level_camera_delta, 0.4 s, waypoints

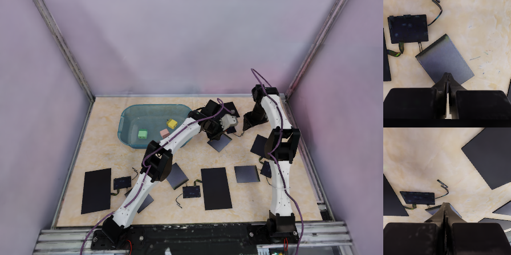R 295 893 618, 0 100 0, 33 0 -94, 0. L 153 902 568, 65 75 13, 22 -1 -98, 0. Camera 949, 2 82 57, 100 -2 0

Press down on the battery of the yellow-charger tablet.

R501518505500500500500 L500520501500500500500
